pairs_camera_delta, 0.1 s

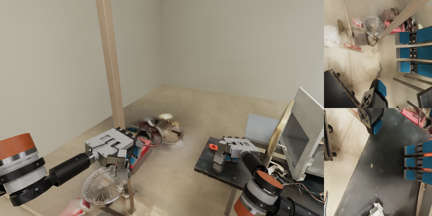R 271 259 696, -9 95 29, -65 16 -74, 77, tips -100 -52 143, -123 -146 145, -96 -162 142, -68 -178 139. L -127 224 569, -9 88 47, 4 -47 88, 40, tips -100 64 136, -101 119 137, -73 132 134, -43 140 126. Base. Camera 562, 1 -90 -43

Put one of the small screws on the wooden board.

R: position x=+1 y=-2 z=+5 grip=-7 thumb thumb_x=+0 thumb_y=-1 thumb_z=+0 index index_x=+2 index_y=+3 index_z=+0 middle middle_x=+2 middle_y=+3 middle_z=+0 ring ring_x=+2 ring_y=+3 ring_z=+0 | L: position x=+0 y=+0 z=+0 grip=+1 thumb thumb_x=+0 thumb_y=+0 thumb_z=+0 index index_x=+1 index_y=-1 index_z=+0 middle middle_x=+0 middle_y=-1 middle_z=+0 ring ring_x=+0 ring_y=+0 ring_z=+0 | base forward=+0 left=+0 turn_left=+0.0
